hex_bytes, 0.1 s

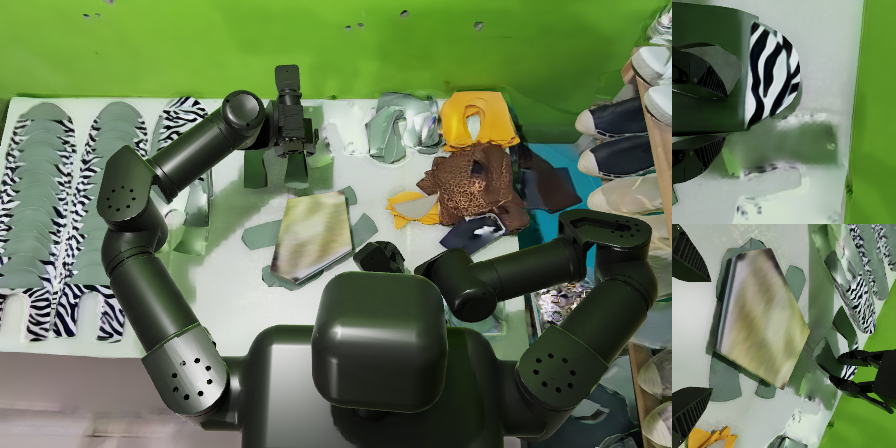R 32 1115 296, -46 68 57, 75 -5 66, 94. L -92 1136 554, -2 98 17, 100 1 8, 38. Camera 1207, 0 95 32, 100 0 0

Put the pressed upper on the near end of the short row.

8008008008008008000008007F1802800800800BE8
